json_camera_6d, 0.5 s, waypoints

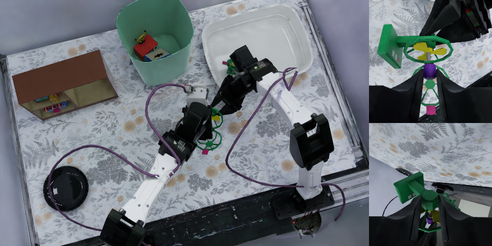R 97 -43 1297, -54 38 75, 75 63 23, 28. L 68 3 1236, 35 -38 85, 93 8 -35, 20. Camera 1387, 0 -23 -97
{"right": {"position": [0.097, -0.043, 1.297], "rotation": [0.383, -0.684, 0.621, 0.747, 0.625, 0.227], "gripper": 0.028}, "left": {"position": [0.068, 0.003, 1.236], "rotation": [-0.067, -0.920, -0.385, 0.934, 0.078, -0.350], "gripper": 0.020}}

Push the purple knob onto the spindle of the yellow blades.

{"right": {"position": [0.097, -0.043, 1.297], "rotation": [0.384, -0.684, 0.620, 0.747, 0.625, 0.227], "gripper": 0.000}, "left": {"position": [0.070, -0.003, 1.246], "rotation": [-0.069, -0.921, -0.383, 0.936, 0.073, -0.344], "gripper": 0.000}}
